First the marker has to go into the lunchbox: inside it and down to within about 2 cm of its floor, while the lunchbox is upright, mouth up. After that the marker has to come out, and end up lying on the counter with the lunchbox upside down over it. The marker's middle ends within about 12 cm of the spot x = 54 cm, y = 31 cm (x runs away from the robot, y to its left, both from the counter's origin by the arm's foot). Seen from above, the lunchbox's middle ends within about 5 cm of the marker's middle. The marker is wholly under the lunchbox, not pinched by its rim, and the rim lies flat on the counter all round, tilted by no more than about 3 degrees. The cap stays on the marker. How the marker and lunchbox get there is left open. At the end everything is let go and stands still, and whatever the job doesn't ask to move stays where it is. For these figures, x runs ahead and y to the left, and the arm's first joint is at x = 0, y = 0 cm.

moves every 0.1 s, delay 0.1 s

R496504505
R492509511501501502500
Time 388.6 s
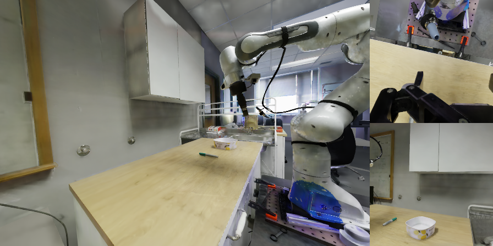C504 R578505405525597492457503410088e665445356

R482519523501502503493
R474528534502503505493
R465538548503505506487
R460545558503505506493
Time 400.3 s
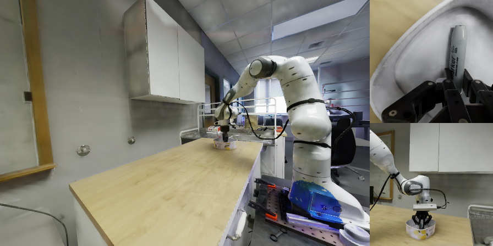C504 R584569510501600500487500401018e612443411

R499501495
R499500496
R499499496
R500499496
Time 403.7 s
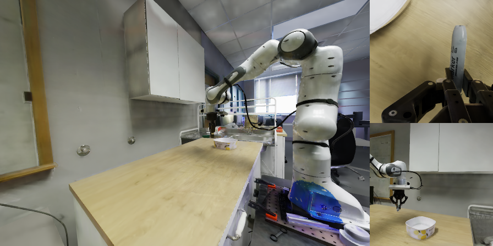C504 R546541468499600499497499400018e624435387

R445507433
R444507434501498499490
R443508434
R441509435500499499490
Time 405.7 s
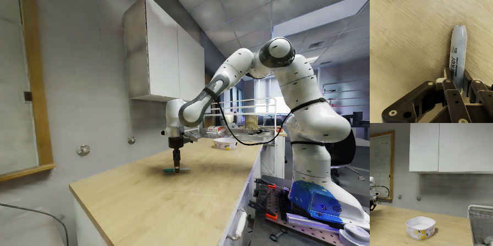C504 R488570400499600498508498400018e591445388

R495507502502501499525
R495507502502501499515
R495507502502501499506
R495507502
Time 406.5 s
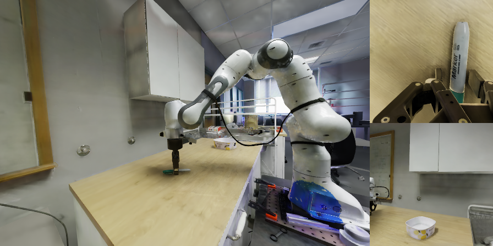C504 R486571400500600500507500400042e589446388

R501502501
R502502500
R502502500
R502502500
R502502500
R502502500
R502502500
R502502500
R502502500
R502502500
R502493500
R502485500
R503466501
R504447501
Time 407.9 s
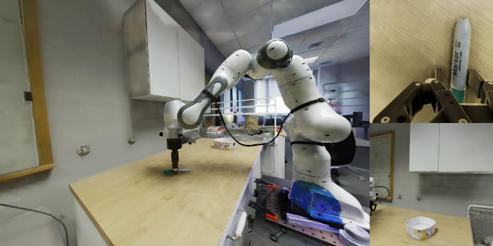C504 R485570400500600500507500400042e589446388

R515427511500504499500
R525415520500507499500
R543426537500513499500
R556442550499517499500
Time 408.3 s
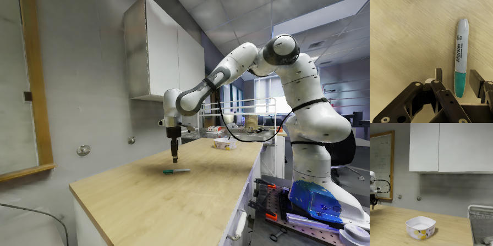C504 R486554405500600503503503400042e596442386

R566465559499520499500
R572482561499521499500
R574491560499521499500
R574494557499522500500
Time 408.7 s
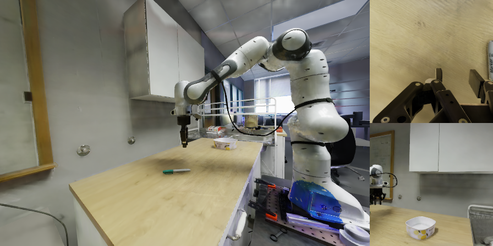C504 R501543426502600505484505401042e607438386

R572493557499522500500
R570492557500522501500
R569491558500521501500
R568492558501521501500
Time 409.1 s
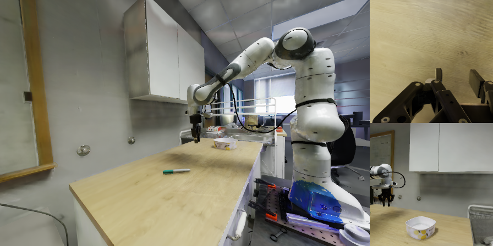C504 R520543447504600504462505408042e615436387

R567492559502521500500
R565493559502521500500
R564493559502521500500
R563493559502521501500
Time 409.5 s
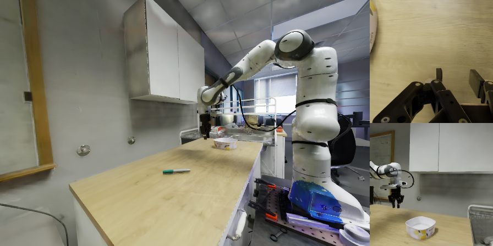C504 R540542468506600505443507418042e619435389

R557492556502519501500
R550492553502518501500
R538493545502515501500
R529495538501512500500
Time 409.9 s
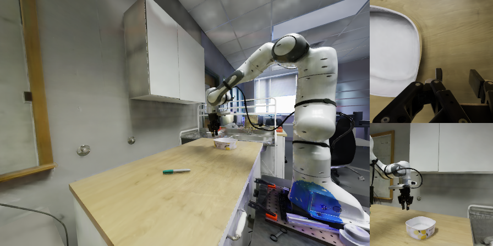C504 R558541485507600505427508432042e621436391

R519497527501508500500
R512497519500506500500
R506497510500503500500
R502496504
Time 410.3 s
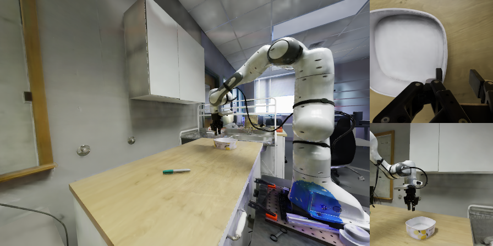C504 R564541494507600506421509439042e621436394

R501496501
R501496500
R501496499
R501496499
R501496499
R501497498
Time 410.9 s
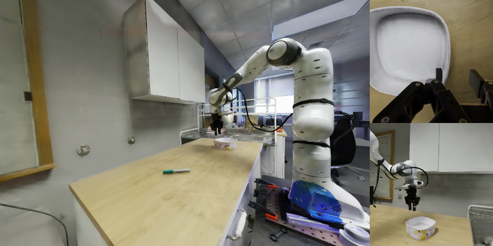C504 R565541495507600506421510440042e620436395

R500498497
R500498496
R500498496
R500498497
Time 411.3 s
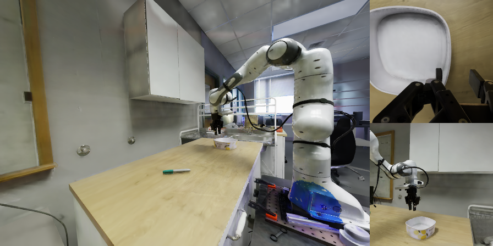C504 R565541495508600506421510440042e620436395

R500498498
R500499498
hold
hold
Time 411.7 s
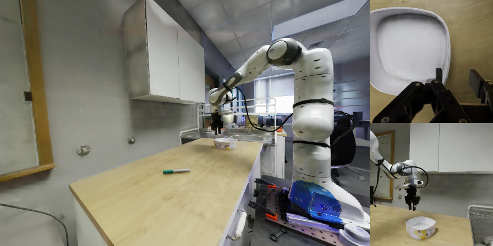C504 R565540495508600506421509440042e620436395

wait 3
R501508500
R502515501
R503532502500500500491
R504547505500500501491
R502552508501500501490
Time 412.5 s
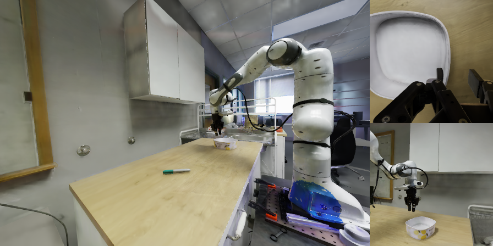C504 R566543494508600504421509440036e620437395

R502552509
R501541509
R499531508
R499521508
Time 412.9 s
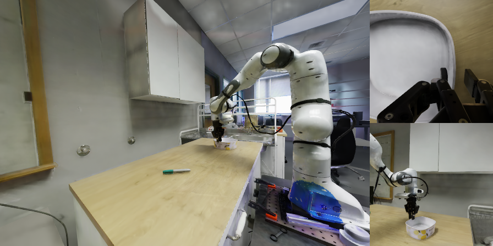C504 R567556494508600503420509440030e616438399

R498514507
R499510507
R499507506
R499507506
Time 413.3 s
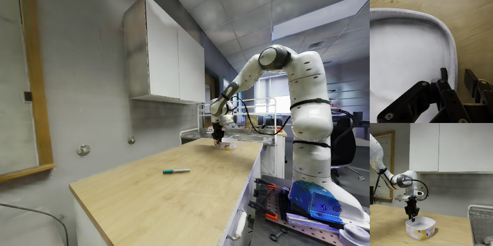C504 R567559495508600503420509440030e615439401

R498506506
R498506506
R499506505
R500505504
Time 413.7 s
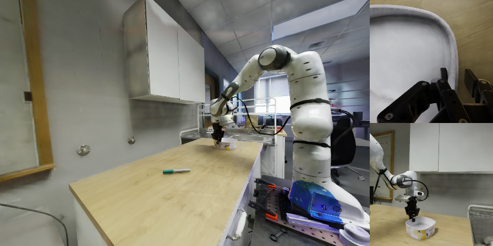C504 R566560496507600505420509440030e615439401

R500503502
hold
hold
R499498499
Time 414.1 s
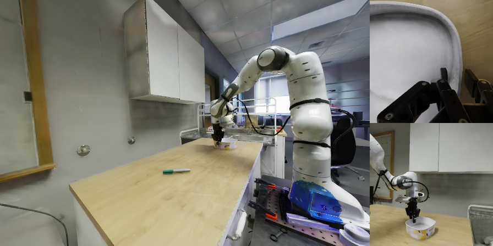C504 R567561497507600505420509440030e614439402

R499498499
R499498499
R499498499
hold
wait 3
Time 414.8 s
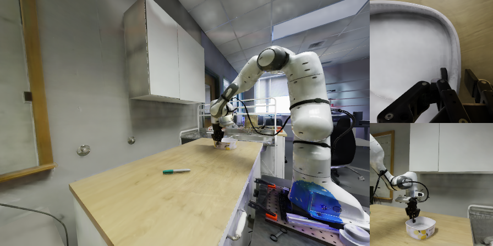C504 R566561496507600505421509440030e614439402

hold
hold
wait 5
R501500499500500500470
R501500499500500500470
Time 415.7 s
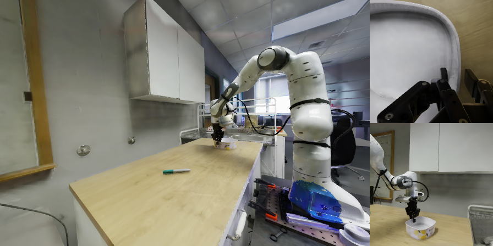C504 R566561497507600506421509440027e614439402

R501500499500500500473
R501500499500500500484
R501500499500500500494
hold
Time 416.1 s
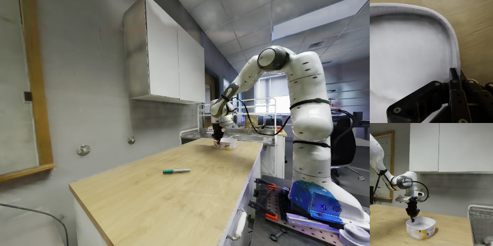C504 R566561497507600506421509440004e614439401

hold
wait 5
R500495500
R500489501
R500474501
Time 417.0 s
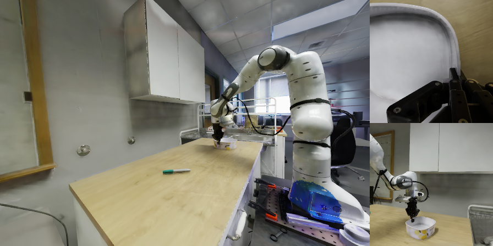C504 R567561496507600505421509440004e615439401

R500459501
R493437494498500501496
R487420488496499503496
R471423470490498509496
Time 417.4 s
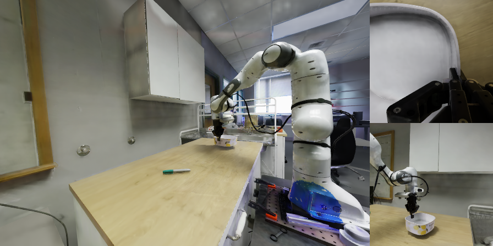C504 R566551495506600504420507440004e618437397

R457432454486497514496
R447450441482496518496
R442464435480495519496
R440472433479495520496
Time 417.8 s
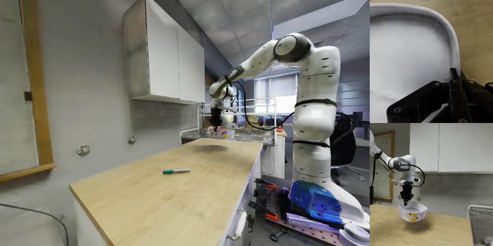C504 R555531480491599489421486440004e625435390

R440475433479495521496
R440476433478495522496
R441477432478495522496
R443478431477495523496
